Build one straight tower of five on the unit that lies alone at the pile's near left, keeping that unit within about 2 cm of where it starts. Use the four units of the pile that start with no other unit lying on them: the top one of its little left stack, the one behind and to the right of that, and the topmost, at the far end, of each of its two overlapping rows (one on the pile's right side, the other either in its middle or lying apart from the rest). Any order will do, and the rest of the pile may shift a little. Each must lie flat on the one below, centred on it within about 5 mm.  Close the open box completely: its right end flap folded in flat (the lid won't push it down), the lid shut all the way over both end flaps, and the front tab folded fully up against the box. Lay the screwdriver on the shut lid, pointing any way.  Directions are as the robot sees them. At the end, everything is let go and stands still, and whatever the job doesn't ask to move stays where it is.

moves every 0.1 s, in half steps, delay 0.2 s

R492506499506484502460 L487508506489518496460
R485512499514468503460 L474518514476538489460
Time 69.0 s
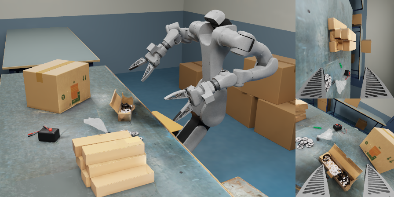C520 R481644763430565472439466572119e567610855 L526653640413537467466407485119e674616710

R480512508516466504460e521528491 L454522526467554486460e519542322
R479506505513468505460e543484511 L447524529463564484470e501534294
R484518503516458502460 L446528531459568483481
R487528500522446499460e558406540 L447526529457568484500
R485540501532430501474e532396540 L449526528459568483500
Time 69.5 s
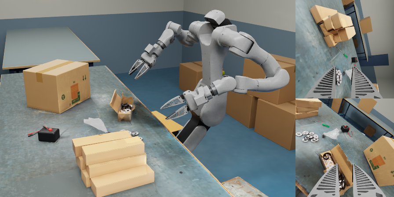C520 R476646762435565462426458553034e570613854 L519659643410543493456413522046e675621678

R487554500538418501500e494412528 L451528524458568482500
R489562502540412502500e453442512 L451528518455566483500
R483556506538414501500 L451526518458566482500
R475540506533422504500 L452522514458566482500
R470528502530428507500 L450520507457566484500
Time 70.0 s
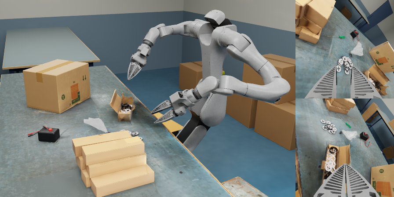C520 R469652762459574447414449495000e570598859 L507668651424560525473436572044e654615633

R476524502526440505500e398486469 L450514497456562486500
R477518504524448505500e409484464 L444502484457556490500
R469498503518456509500 L437494479456558492500e332480470
R479504505515462506500 L431494490455566490500e313486482
R464480506513468511500 L425494502453572489500e293446490
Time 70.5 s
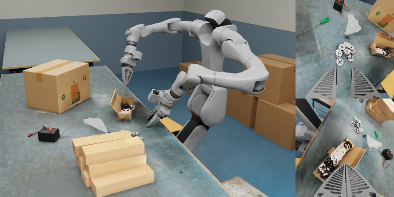C520 R466662765487587452434456439000e547593854 L500679658453580537509462592044e617595610

R456472509514464514500e427522471 L421492505449576488500e281398505
R452470514518460515500e419526464 L415490499443582486500e270372528
R452472521520456514500e415516460 L414494492438588484500e260354561
R449472522520454514500e416494463 L411494488436590483500e264344596
R451472524522452515500e417470465 L410496484433592484500e277346635
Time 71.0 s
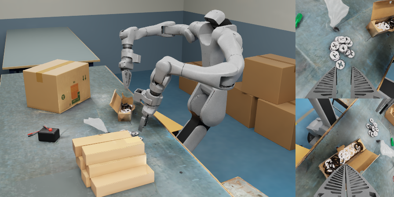C520 R466668768498591459448464422000e537598849 L492687663478592533548481586044e583588611

R452470538524452515500e425450472 L413502481440584489500e316376646
R456468550528454517500e434438476 L422508480450570492500e360414642
R459470570532450516500e442422479 L439504497473538499500e427464588
R461470588538446518500e450414479 L470514512493512502500
R467472607542444518500e459408483 L494516504
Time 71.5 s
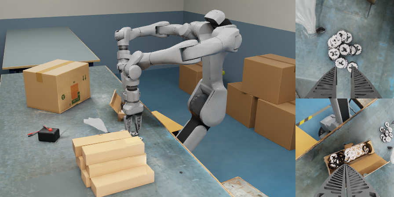C520 R464671772504595470467473410000e527597845 L480694662501600501586499551044e545568633

R470472621546442519500e469408486 L502510501
R474470618544448518500e479414492
R474466612540452519500e487424495
R473464586528466517500e494442498
R469460548516480514500e498460499
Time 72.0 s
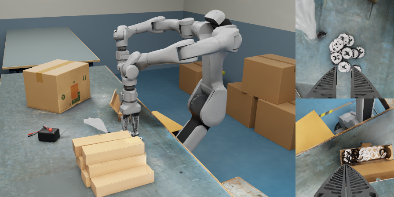C520 R464674785505599490491490401000e521588842 L478695663500600500588500548044e542568637

R466460505502492511500
R486484497
R496498500
hold
hold
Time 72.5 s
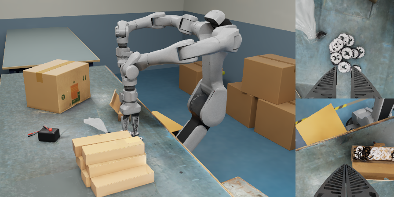C520 R461669794500600500503500400000e521582842 L478696663500600500588500548044e542569637

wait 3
L496508499
L494518498
L496520499
L499518502
L499514502
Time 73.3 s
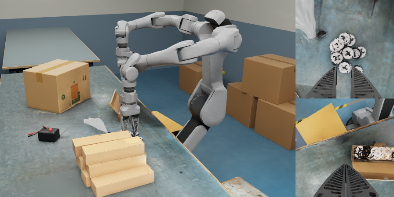C520 R460669794499600500504500400000e521582842 L477698662500600500588500548044e542570637

L499514502
L499510502
L499506502
L498502499502500501495
L498500499500500500495
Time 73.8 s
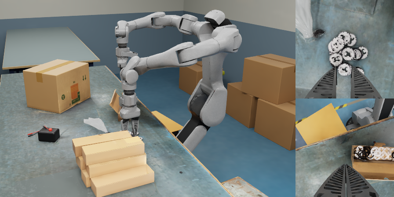C520 R460669794499600500504500400000e521582842 L477701662500600500588500548044e541572638

L500500500500498500495e499492504
L500498500500498500495
L500496500500500500495
L499498502500500500495
L499498502500500500495
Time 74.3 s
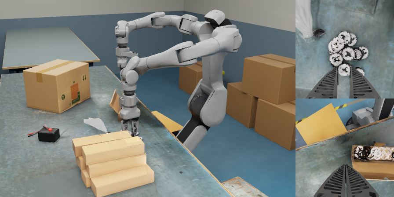C520 R460669794499600500504500400000e521582842 L477702662500600500588500548035e541571638

L499498502500500500495
L498492499500500500508
L500486500
L518478504500514500500
L538472506500530500500
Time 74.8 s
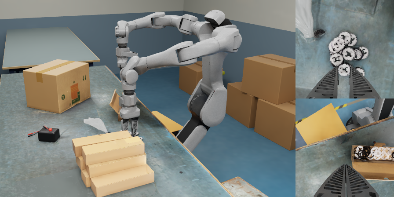C520 R460669794499600500504500400000e521582842 L477701662500600500588500548035e542570637

L547480505502542501500
L553492507501548503500
L537508505501532503500
L516518504500514500500
L503514499
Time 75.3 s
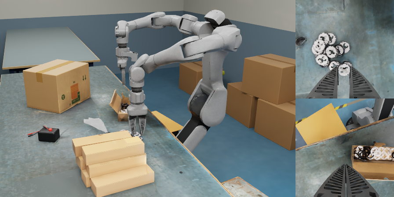C520 R460669794499600500504500400000e521582842 L488698664500600500598500520035e547564631

L502508501
hold
hold
hold
hold
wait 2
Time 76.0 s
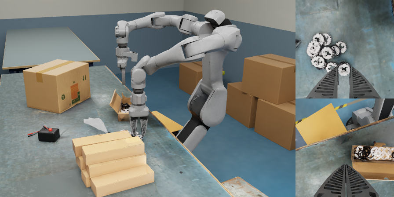C520 R460669794499600500504500400000e521582842 L489700664500600499599500516035e547565631

hold
L499502502
L501504503
L501506503
L502504501
L500502500502500501514
L500500500500500500511
L500500500500500500506
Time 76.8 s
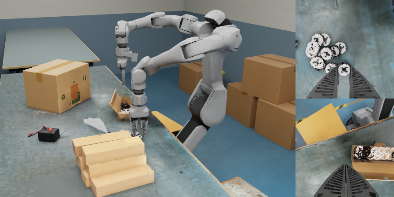C520 R460669794499600500504500400000e521582842 L489701664500600500599500516037e547565631

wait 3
L501492498
L501484498
L489468500501504503500
L480456501503510503500
L460468504510520508500
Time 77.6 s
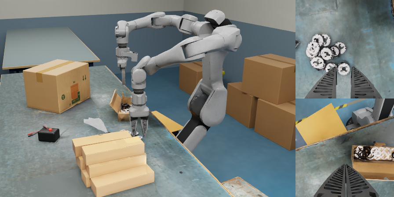C520 R460669794499600500504500400000e521582842 L489699664500600500599500515044e548565630

L445482505513526511500
L441494504513526511500
L442498506513528511500
L451504505511526510500
L457506508512522509500
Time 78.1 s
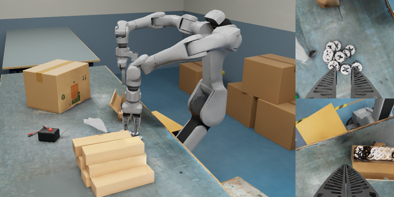C520 R460669794499600500504500400000e521582842 L477694665493599509600508495044e549563629

L472512507509514505500
L485518507505508504500
L493512508
L496502505
L497498503
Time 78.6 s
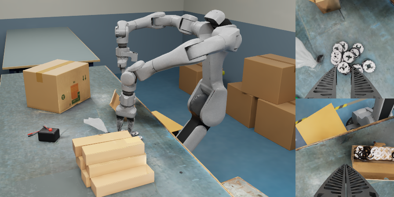C520 R460669794499600500504500400000e521582842 L469697666489598517597514483044e549567629

L497498503
L496498505
L496498505
L499498504
hold
hold
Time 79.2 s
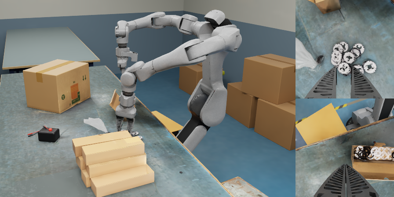C520 R460669794499600500504500400000e521582842 L469697666489598518597515482044e548568629

L497504503
L495512502
L497514503
L499514502
L499510502
L500506500
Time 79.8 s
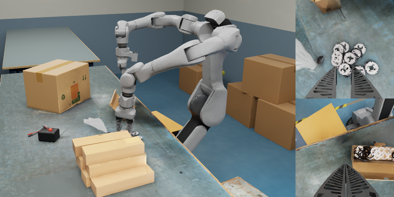C520 R460669794499600500504500400000e521582842 L468699667488598518597515482044e547569630

L500504500499500497495
L500502500498500499495
L502500501500500500495
L501500498500500500495
L500500496500500500495
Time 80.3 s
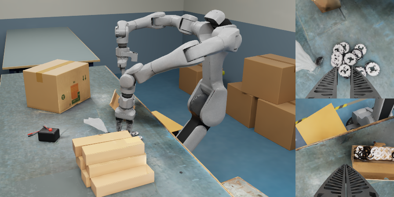C520 R460669794499600500504500400000e521582842 L468700668489598518597514481039e547569631

L501500498500500500495
L501500498500500500495
L501500498500500500495
L500500500500500500508
L501494498
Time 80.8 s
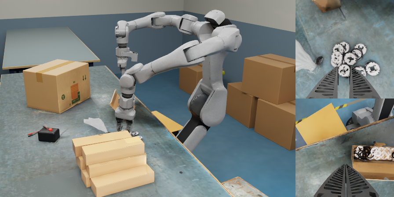C520 R460669794499600500504500400000e521582842 L468700667489598518597515482034e547569631

L501486496
L521480495494516498500
L538476495488532498500
L555482497484548496500
L563490496482556496500
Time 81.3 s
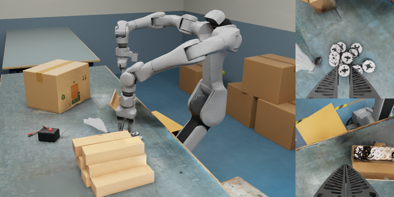C520 R460669794499600500504500400000e521582842 L471698666491598515596513474034e548567630

L563494496482556496500
L561496497482554496500
L540504500488538498500
L522514504494522498500
L510512502498510499500
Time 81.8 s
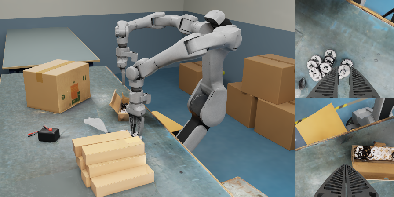C520 R460669794499600500504500400000e521582842 L487697664499600502574502433034e549561630

L505506504
L503502503
hold
hold
L504504501
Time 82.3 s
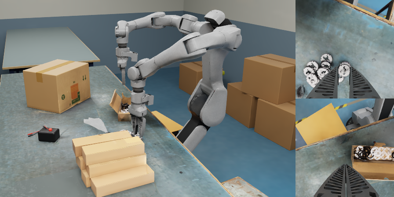C520 R460669794499600500504500400000e521582842 L489698664499600500569501427034e548561631

L506508500
L506508500
L504506500
Le495494509
Le495494509
L496496500
hold
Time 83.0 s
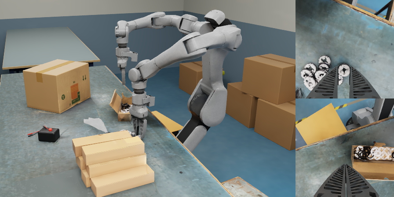C520 R460669794499600500504500400000e521582842 L490700665500600500568501427034e548561631

hold
hold
L498498499498498499514
L498498499498498499512
L499492502500498500506
L500484500
